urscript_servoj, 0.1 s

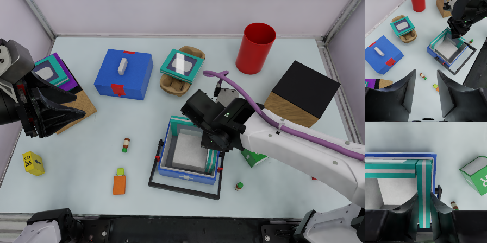R joints 49 95 69 -50 21 56, 242 -78 100, 43 -6 -90, -16 -99 -1, 20. L joints 9 58 75 -62 56 40, 223 219 334, 53 -76 -38, -82 -58 0, 40. Camera 0 -2 707, 45 2 -89, 2 -100 -1
servoj([0.8468, 1.6500, 1.2079, -0.8738, 0.3678, 0.9732]) # right
rq_move(197) # right
servoj([0.1646, 1.0095, 1.3126, -1.0888, 0.9844, 0.6900]) # left
rq_move(139) # left

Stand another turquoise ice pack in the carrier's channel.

servoj([0.8462, 1.6519, 1.2036, -0.8731, 0.3713, 0.9714]) # right
rq_move(255) # right
rq_move(138) # left
